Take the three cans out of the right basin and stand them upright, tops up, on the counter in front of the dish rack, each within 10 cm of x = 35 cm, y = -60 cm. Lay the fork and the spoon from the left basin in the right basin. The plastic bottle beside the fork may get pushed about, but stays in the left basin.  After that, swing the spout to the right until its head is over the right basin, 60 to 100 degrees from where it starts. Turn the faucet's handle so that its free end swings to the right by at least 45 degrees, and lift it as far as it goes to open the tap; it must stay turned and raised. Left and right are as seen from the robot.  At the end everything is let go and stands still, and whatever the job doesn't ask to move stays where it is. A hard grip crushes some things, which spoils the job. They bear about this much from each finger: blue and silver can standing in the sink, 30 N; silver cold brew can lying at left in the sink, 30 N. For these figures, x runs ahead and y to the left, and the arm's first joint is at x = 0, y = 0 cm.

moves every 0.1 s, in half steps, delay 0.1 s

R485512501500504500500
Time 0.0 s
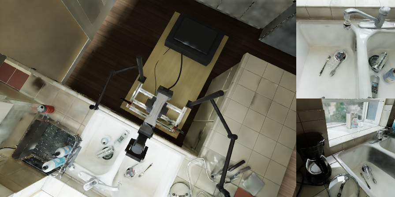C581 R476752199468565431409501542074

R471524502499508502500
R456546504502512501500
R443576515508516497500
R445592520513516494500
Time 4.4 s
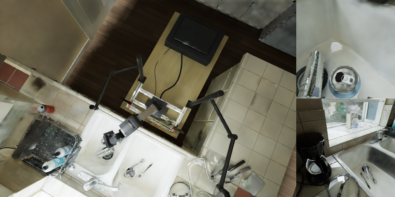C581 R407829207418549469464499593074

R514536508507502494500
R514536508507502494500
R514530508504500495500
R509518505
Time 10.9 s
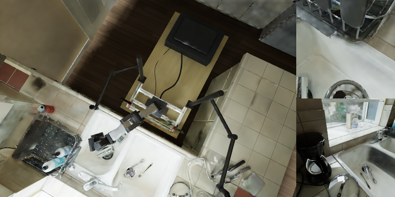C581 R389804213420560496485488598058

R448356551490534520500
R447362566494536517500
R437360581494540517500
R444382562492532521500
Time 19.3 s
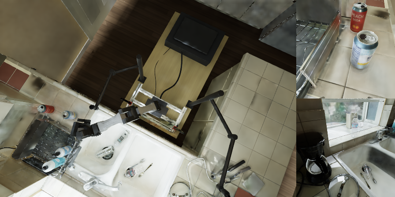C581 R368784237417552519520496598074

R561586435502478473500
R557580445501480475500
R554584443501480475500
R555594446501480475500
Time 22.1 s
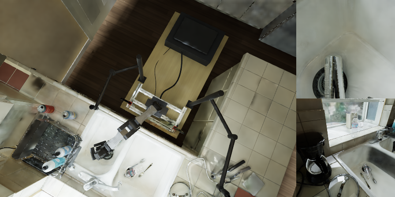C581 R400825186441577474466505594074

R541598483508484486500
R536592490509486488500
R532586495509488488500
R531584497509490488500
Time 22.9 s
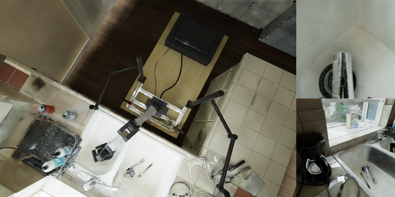C581 R403830182444578471461507592074

R533582504511490489500
R529578507511492489500
R528576506511492489500
R527576508511492489500
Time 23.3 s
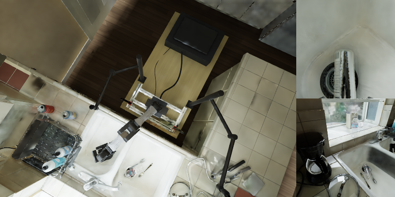C581 R403831181444578470460507591074

R529578509511492489500
R530574511511494489500
R522554510507496492500
R512526507
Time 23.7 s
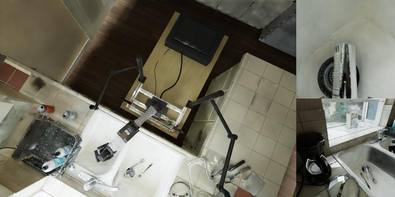C581 R406840182449581472458505590074

R503506503
R500500504
R502502505
R502502505
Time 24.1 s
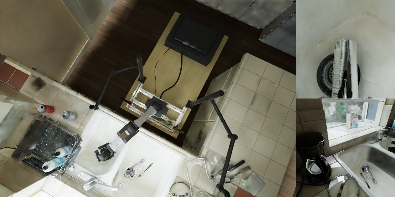C581 R406840182449581472457505590074

R502502505
R502500505
hold
hold
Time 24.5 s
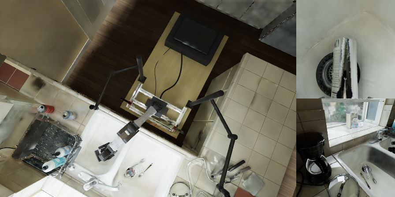C581 R407841182450582472457504590074

R496494499
R496494499
R496494499
R496494499
R496494499
R496494499
R496494499
R496494499
R497494497
R493500491494500500500
R486508486490502498500
R480522480491502496500
R476534478493502497500
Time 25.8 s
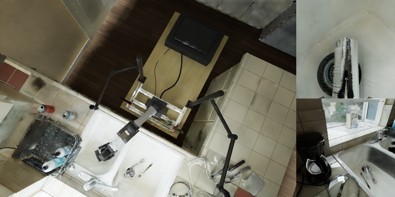C581 R406841180450581469456507590074

R481540488495502496500
R487550499500504494500
R487550501500504494500
R485546499
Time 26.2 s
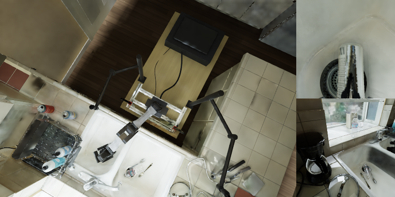C581 R403844177449580467456509589074

R489540500
R489538502
R490538503
R490538505
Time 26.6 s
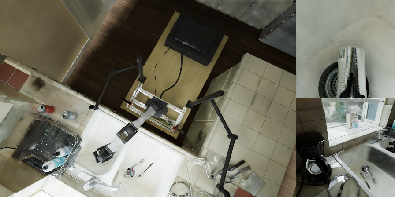C581 R401847176449580467456510589074

R490540505
R493536506
R497532507
R501528509
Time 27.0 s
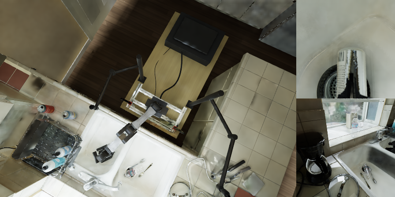C581 R400848175450580467456510589074

R499526508
R501522509
R501516509
R499506504
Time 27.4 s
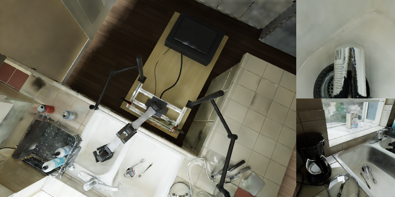C581 R400852176451581468458510590074

hold
R499496497
hold
hold
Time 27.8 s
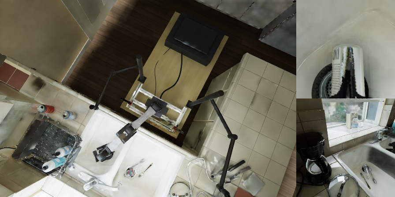C581 R400852176451581468458510590074

hold
R503500499500500500495
R503500499500500500495
R502500501500500500490
R502500501502500501490
R502500501502500501490
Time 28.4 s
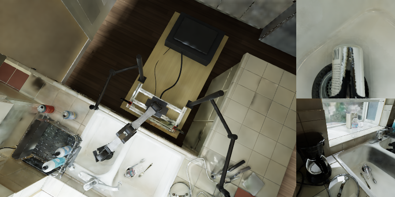C581 R400852176451581468458510590056

R502500501500500500490
R503500499500498500495
R503500499500498500490
R502500501502500501495
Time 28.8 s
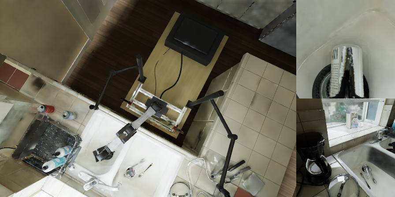C581 R400852176451581468458510590054

R502500501502500501495
R499500502500500500495
R499500502500500500505
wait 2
R503484503
R505468504503500499500
R503430508504498500500
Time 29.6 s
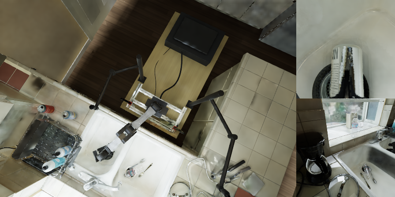C581 R400852176451581468458510590053

R498392510506496502500
R483362528514488509500
R466340538520478516500
R461366528514482518500
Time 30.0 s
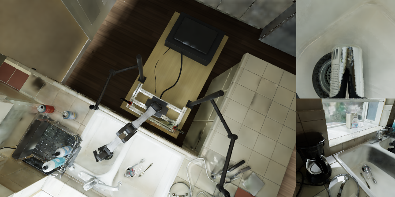C581 R405842182458587475454503589053

R458380544519478518500
R466396562527476513500
R470394574536470512500
R458378572534468517500
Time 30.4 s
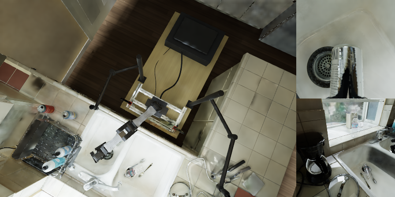C581 R405834193462591484443491582053

R450360564531466520500
R448372536517474523500
R450372536519474524500
R457376550525472518500
